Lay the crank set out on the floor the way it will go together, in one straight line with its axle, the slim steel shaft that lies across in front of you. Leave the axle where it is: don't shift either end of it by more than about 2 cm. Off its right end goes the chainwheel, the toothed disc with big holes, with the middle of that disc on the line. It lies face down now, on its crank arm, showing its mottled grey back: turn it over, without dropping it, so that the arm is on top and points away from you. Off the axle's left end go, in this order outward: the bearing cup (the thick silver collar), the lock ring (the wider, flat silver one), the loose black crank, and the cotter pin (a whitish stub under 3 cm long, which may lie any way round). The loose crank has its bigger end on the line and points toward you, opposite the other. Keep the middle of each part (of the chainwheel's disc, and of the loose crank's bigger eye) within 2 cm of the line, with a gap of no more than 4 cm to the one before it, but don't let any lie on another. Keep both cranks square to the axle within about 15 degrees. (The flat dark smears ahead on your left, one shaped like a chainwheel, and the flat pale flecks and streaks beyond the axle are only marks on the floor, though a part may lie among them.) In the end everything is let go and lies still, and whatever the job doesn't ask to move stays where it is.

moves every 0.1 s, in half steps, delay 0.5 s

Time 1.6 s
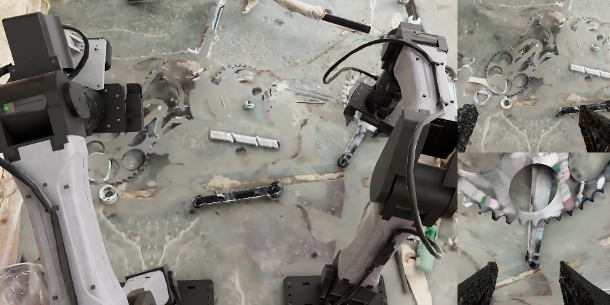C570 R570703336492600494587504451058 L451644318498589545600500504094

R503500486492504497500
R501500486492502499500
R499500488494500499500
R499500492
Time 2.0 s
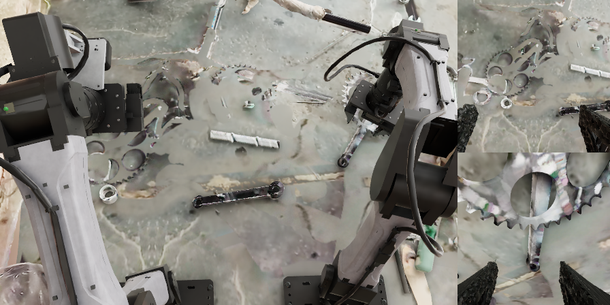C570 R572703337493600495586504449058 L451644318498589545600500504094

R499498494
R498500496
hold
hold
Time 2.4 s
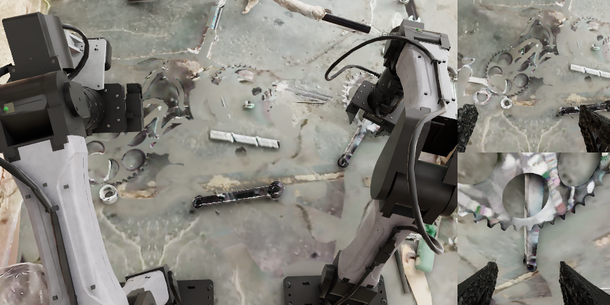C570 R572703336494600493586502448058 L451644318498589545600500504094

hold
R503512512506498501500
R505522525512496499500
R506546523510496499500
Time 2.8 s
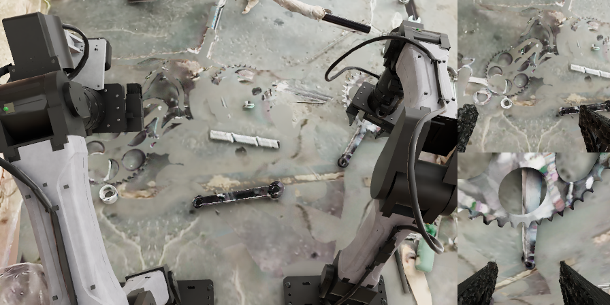C570 R572703336494599492586501448058 L451644318498589545600500504094

R504570519508496499500
R501580510504496500500
R501580510504496500500
R501564512506496501500
R501552512506496501500
R501540512506496501500
R501532510506496501500
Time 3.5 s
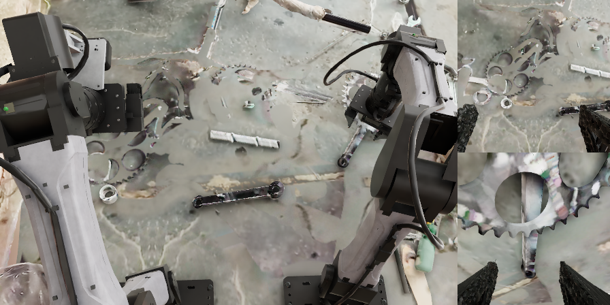C570 R572711335494599490586501448058 L451644318498589545600500504094

R499524510506496501500
R499520510506496501500
R499516510506496501500
R499516508504496500500
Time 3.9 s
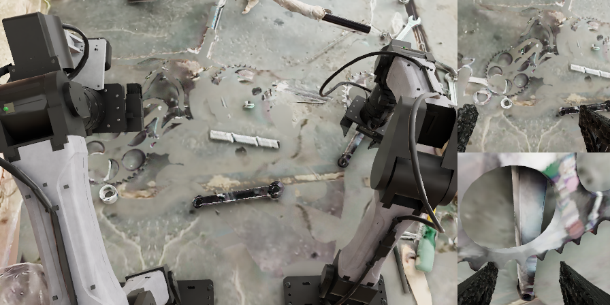C570 R572717335493599489586500448058 L451644318498589545600500504094

R499516508504496500500
R499516508504496500500
R499514506504496500500
R499510506
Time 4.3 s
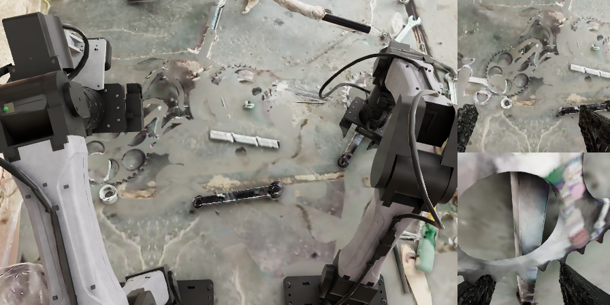C570 R572718335494599490586500448058 L451644318498589545600500504094

R499508506
R498508504
R498508504
R498508504
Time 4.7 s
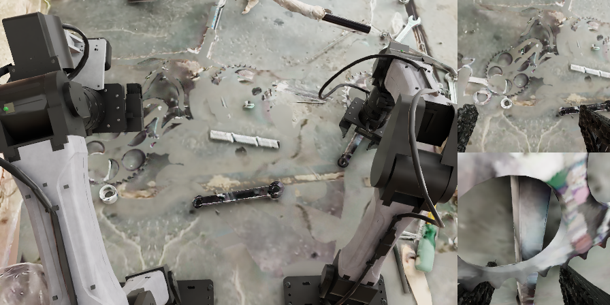C570 R572719335494599490586501449058 L451644318498589545600500504094

R498508504
R498508504
R498508504
R498508504
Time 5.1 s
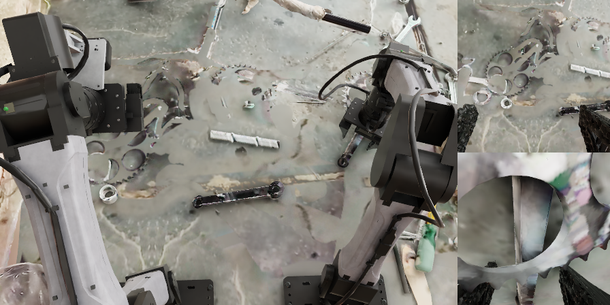C570 R572719335494599490586501450058 L451644318498589545600500504094

R498508504
R498508504
R498510504502500500460
R498510504502500500460
R502510502502500500461
R500510500500500500479
R500510500500500500480
R500510500500500500480
R500510500
R500510500
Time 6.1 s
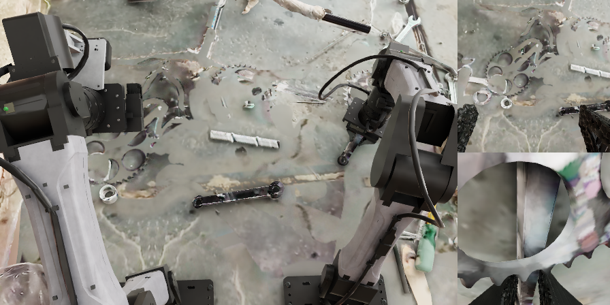C570 R572719335493599491586502450020 L451644318498589545600500504094

R500510500
R500510500
R500510500
R500510500
R500510500
R500510500
R500510500
R491512509512496517490
R480512516524492537490
R489514507524496541490
R496514498520498536481
R492510497511498525483
R488508495505498515484
R484500496499502510485
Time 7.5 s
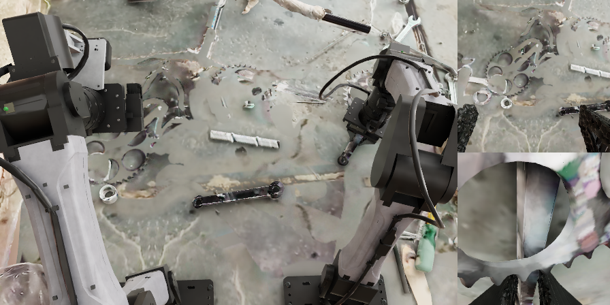C570 R572719335489599494586507449019 L451644318498589545600500504094

R482492498495506510485
R476486499493510511490
R471478505491516511490
R465470506484526514490
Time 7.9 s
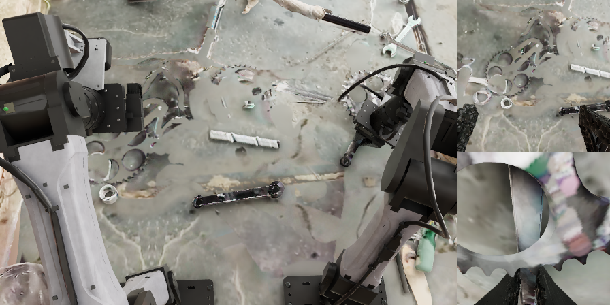C570 R572718335475597502583523449016 L451644318498589545600500504094

R457462506478530518490
R443448508471540523490
R431438507465548528490
R423424526464558532490
R417414544464566536487
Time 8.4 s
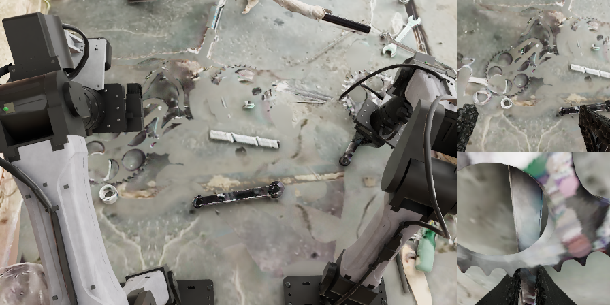C570 R572718336474596502580523445015 L451644318498589545600500504094

R417406564470572537487
R417400578476576538487
R425398585482578540490
R432394589486578541490
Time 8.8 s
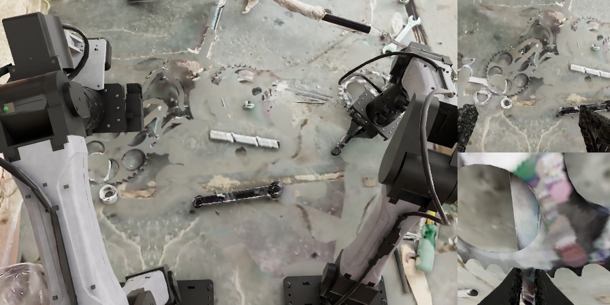C570 R567715340468595497568521429013 L451644318498589545600500504094

R446390591491578543490
R456388592497576546490
R466382591503572551490
R480380598511568551490
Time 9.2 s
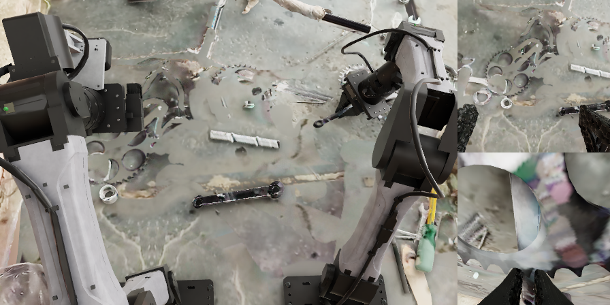C570 R559710352457590499538517409013 L451644318498589545600500504094

R492370596518560556490
R505364589526554561490
R514352574537542564490
R516340558547530565490
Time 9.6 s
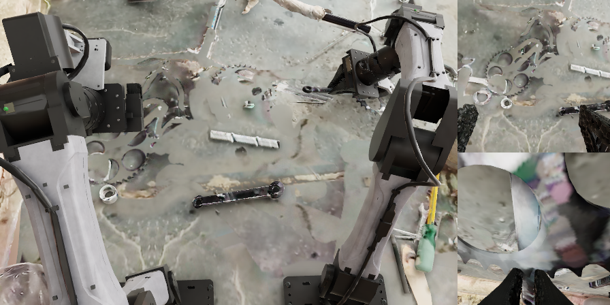C570 R554703364445583513497514401013 L451644318498589545600500504094

R511334533562512559490
R504326519575498550490
R496334502591484534490
R491342491602474521490
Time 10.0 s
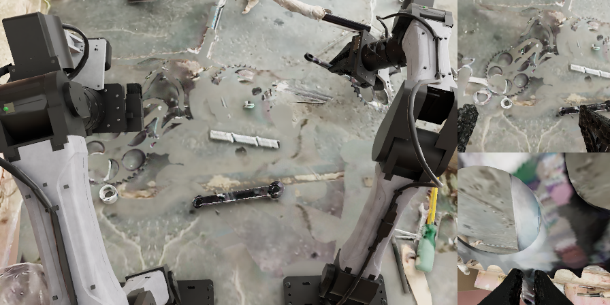C570 R557696375437570534468517407013 L451644318498589545600500504094

R482352482614466502490
R478360478622460489490
R474366475627458475490
R474370475632458468490
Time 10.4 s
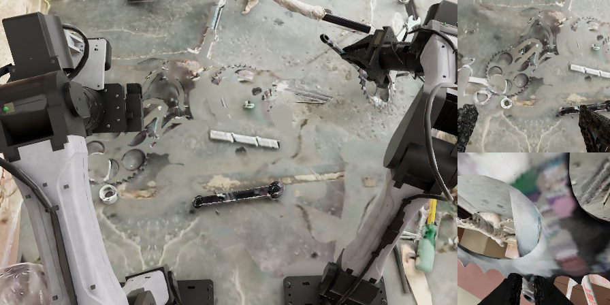C570 R561690376430550550458528414013 L451644318498589545600500504094

R474372477635460460490
R474368479638460452490
R474362483642460447490
R473354489647458439490
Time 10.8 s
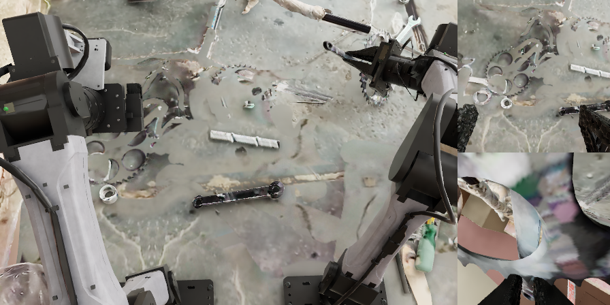C570 R560689372426536556467553422013 L451644318498589545600500504094

R469344493652456436490
R464338496656456432490
R460340496658454430490
R452348493656452430490
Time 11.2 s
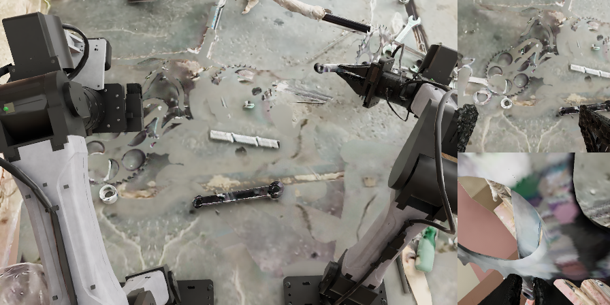C570 R556694366424529559489583445013 L451644318498589545600500504094

R448352495656452428490 L515498510504494482493
R446356494654452428490 L530496517508488465493
R446358494654452428490 L553506530502484446490
R448358497656452428490 L570518542495484433493
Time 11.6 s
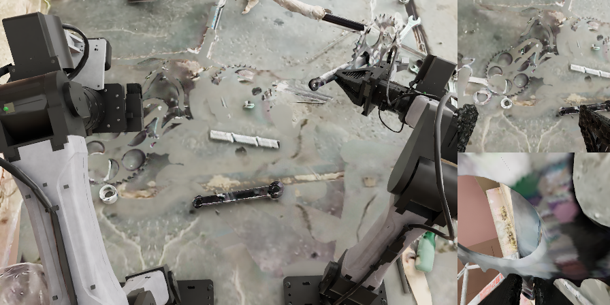C570 R555693365424525560518597483013 L451644318498589545600500504094

R448362497657452426490 L580526559484484424489
R448366497654454428490 L591526568478486419492
R448372499652454428490 L599520575474488419489
R450376499650456429490 L606506578476490419493
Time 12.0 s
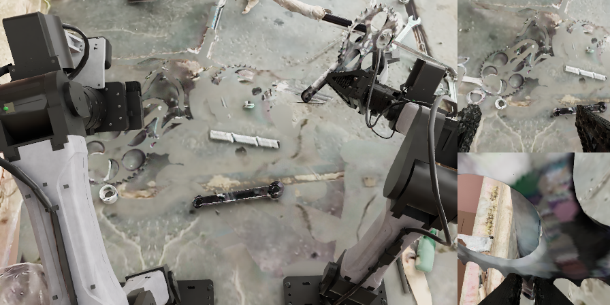C570 R549693363421522558544586526013 L455645319508588546599486509083

R450382501648458429490 L609498574476490421490
R452386501644458431490 L609500572472490421492
R450390501640458434490 L611504568466488420489
R450392501635458438490 L614506566462488422492
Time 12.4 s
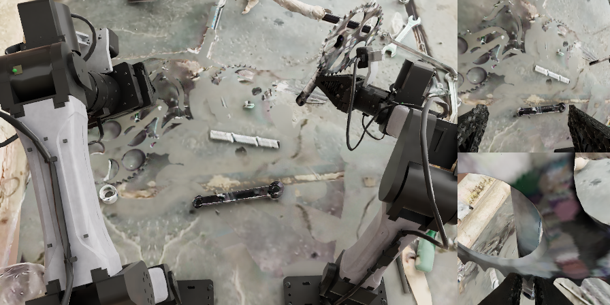C570 R544692362419521554555556562013 L464652328532588535589459521071

R450396497622460445490 L614506566458486423489
R450398497614462452490 L613502570456486425493
R456396499596466464490 L615506570459488431490
R460394500583468473490 L615512568460490438493
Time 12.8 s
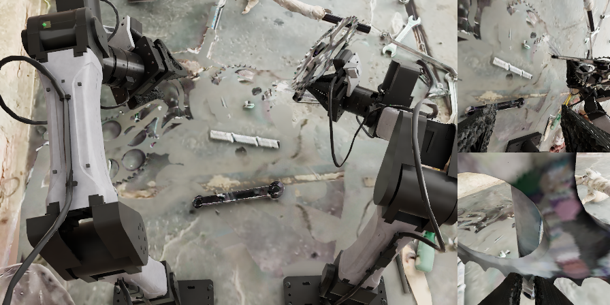C570 R538693361417523550552503585013 L479657339559577524568436535058

R466392500568474483490 L606516541465494448500
R470392499557476492490 L597520514468498458500
R474390499546480499490 L569516495475500469500
R478390500540482502490 L547510491482500476500
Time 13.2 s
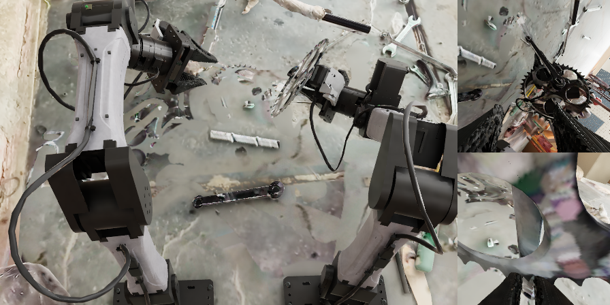C570 R532694360416527547535459585013 L495664349579559514543429556045

R478390500538482506490 L527498495490500481500
R478388500536482506490 L517492496494500485500
R478388500535482508490 L515482495497502488500
R478396498531484507490 L513482493497504488500
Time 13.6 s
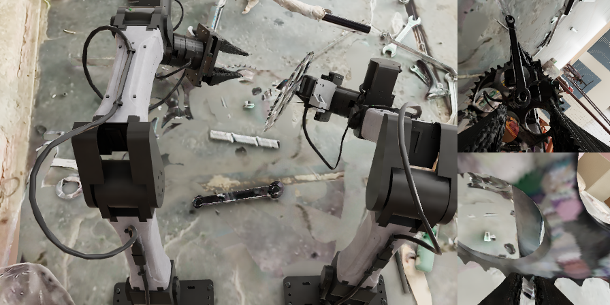C570 R530694360416529547525445580013 L510669353588547508530433568041

R482412496525484509490 L513484489497504490500
R485436494515486510490 L513484489497504490500
R490462495507490509490 L511488491497504492500
R494482497501494506490 L509490493499504494500
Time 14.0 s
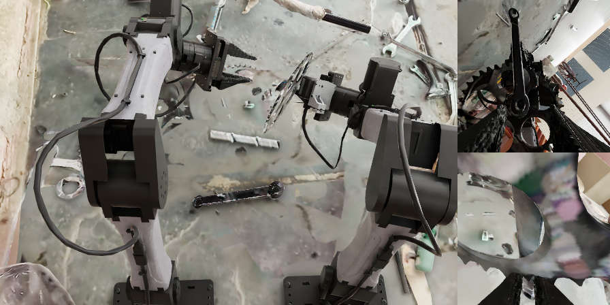C570 R530692360417528547524441577013 L511671354589544508526434571041

R496494498 L505494494
L500498496
hold
hold
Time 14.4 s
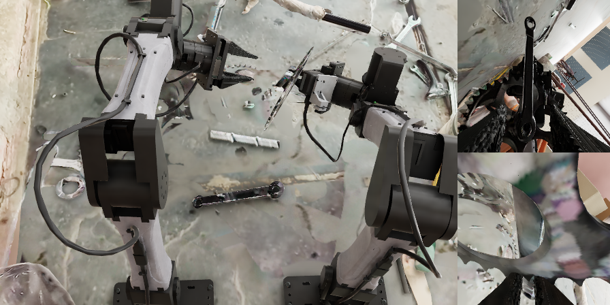C570 R528681360413520545521432570013 L513669353591541506524434571041

hold
hold
L495508528507486513500
L492516555511470525500
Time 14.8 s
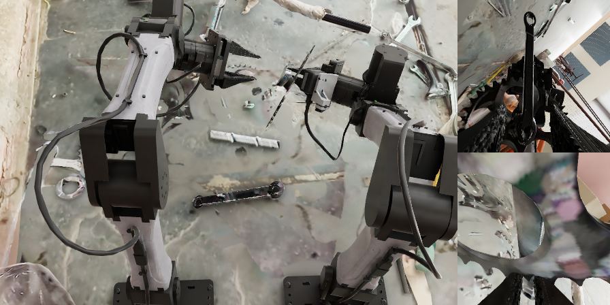C570 R527680360412519544521433571013 L513669353592539506524434571041

L514512536515464532500
L536494506521464534500
L556476488523472527500
L561466496526478519500
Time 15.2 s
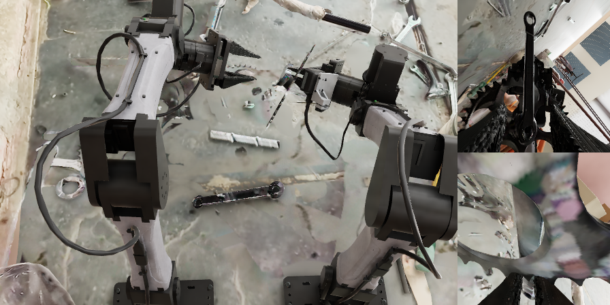C570 R527680360412519544521433571013 L513669353592539506524434571041

L547482515521482512500
L536502524513484507500
L521510528510484505500
L517510528510486505500
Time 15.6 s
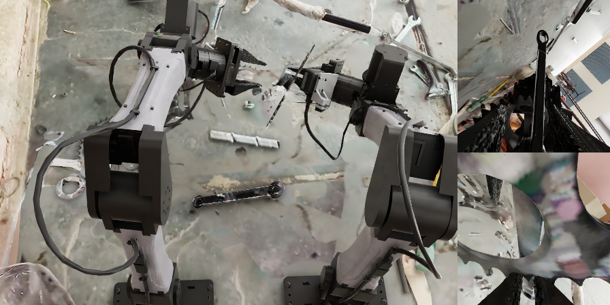C570 R527680360412519544521433571013 L520673350584552514527437573041

L511508525510488505500
L512508521508492503500
L508508517506494503500
L506508515504494502500
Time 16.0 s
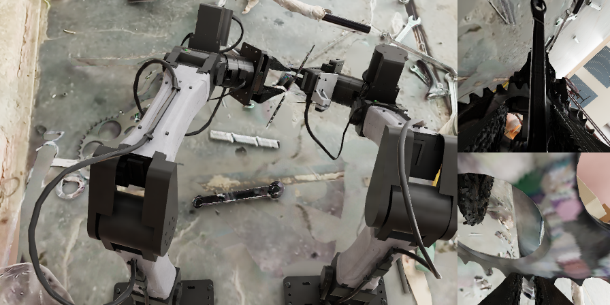C570 R527680360412519544521433571013 L529673348582554519528434570041

L507508513504494502500
L507508513504494502500
L507508513504494502500
L505506511
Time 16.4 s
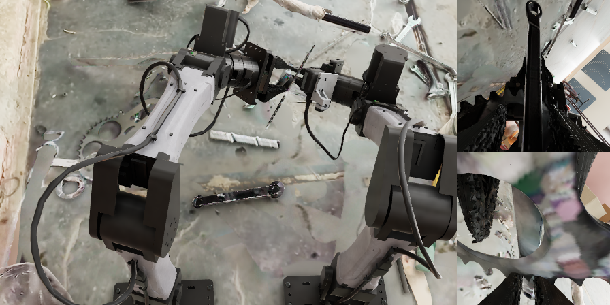C570 R528680360412519544521433571013 L529673350581555521527433569041

L505506507
L504504504
L502504502
L500504500
L500504500
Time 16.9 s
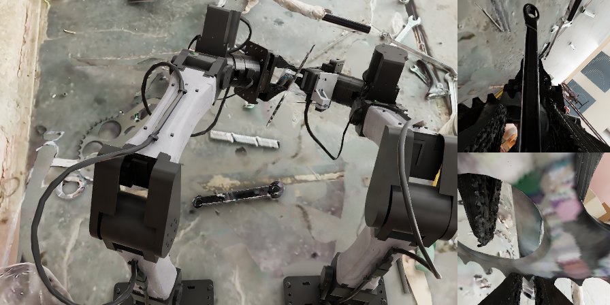C570 R528680360413519545521433571013 L530673351580555524526432569041

L500504500
L500504498
hold
hold
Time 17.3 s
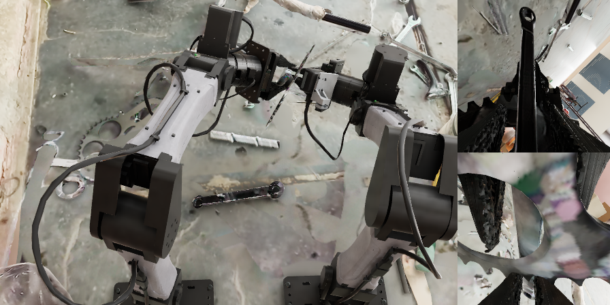C570 R528681360413519545521433571013 L530674352579555525526432569041

hold
L500502498498502498460
L500502498498502498460
L498500500500500498483
L498498500500502500484
L498498500500502500484
L498498500500502500484
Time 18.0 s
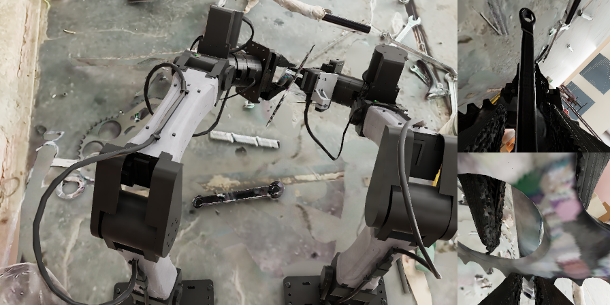C570 R528681360413520545522433571013 L530674351579556525526432569017

hold
hold
hold
hold
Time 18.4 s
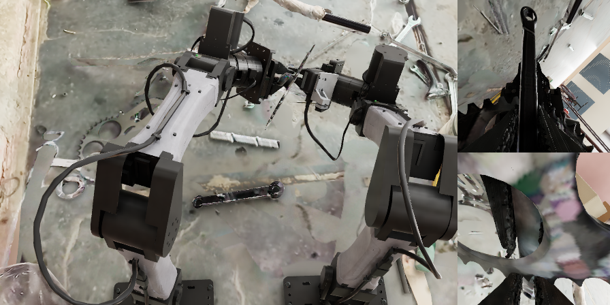C570 R528681360413520545522434572013 L530674351580555525526433569017

R500498500500498500538
R500498500500498500538
R498500498500498500526 L500494500
R495508489 L503482508506498497490
R495508489 L503482508506498497490
R495508489 L503484508506498497490
R500510478492494503500 L503484508506498497490
R508510465485492506500 L503484508506498497490
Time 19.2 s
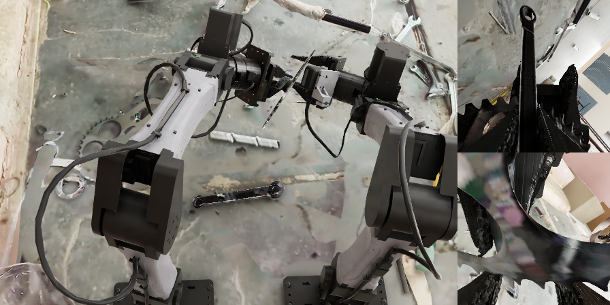C570 R528680361413519546522432570050 L530676350579557522528434570016

R535490470479504512500 L493492513514498505490
R562472480474516515500 L484500518521500514490
R581472472461536524500 L481504528535504530490
R589484461447548531500 L480508534546506541490
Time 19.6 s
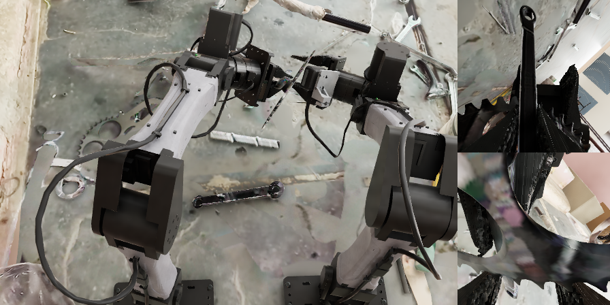C570 R529679361413520545521432570050 L530676350579557522528435570016

R599520454428560535500 L497504530555512550490
R613550458418570538500 L515496526563516555490
R623566461411574539500 L534490520570520558490
R631570459409576539500 L540488520574520560490
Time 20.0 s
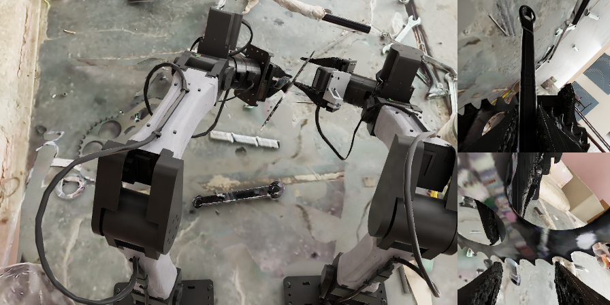C570 R535670356414515548529437572050 L528678352575561526533432566016

R652562466416578535500 L544486523578518561490
R666554467422578534500 L544490525582516561490
R657538480435572525500 L548500517580516563490
R642534485446564520500 L552498522582514559490
